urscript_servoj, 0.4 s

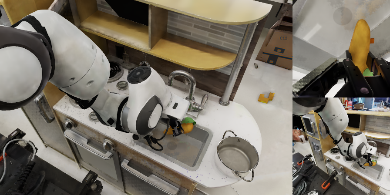R joints 0 73 -18 -84 -5 176 50, 711 -204 80, 30 -29 -91, 72 69 2, 28. Camera 220 -361 832, 56 34 -76, 52 -85 0
servoj([0.0040, 1.2799, -0.3082, -1.4591, -0.0917, 3.0744, 0.8700])
rq_move(173)

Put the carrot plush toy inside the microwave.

servoj([0.0298, 1.1860, -0.3151, -1.5910, -0.0945, 3.0827, 0.8615])
rq_move(255)
